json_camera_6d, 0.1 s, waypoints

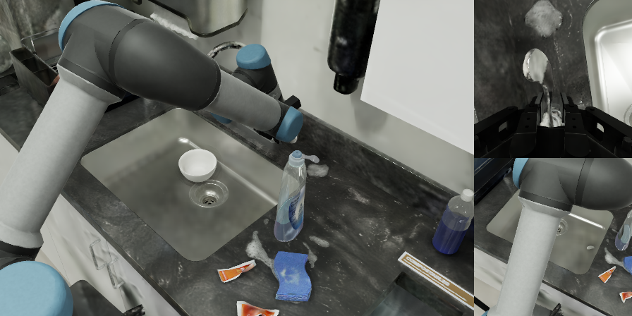R 124 -64 1345, 31 61 73, -78 60 -17, 21. Camera 903, 0 -75 -66
{"arm": {"position": [0.124, -0.064, 1.345], "rotation": [0.541, 0.522, -0.659, -0.783, 0.600, -0.167], "gripper": 0.021}}

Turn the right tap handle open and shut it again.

{"arm": {"position": [0.118, -0.063, 1.341], "rotation": [0.402, 0.616, -0.677, -0.863, 0.501, -0.057], "gripper": 0.021}}
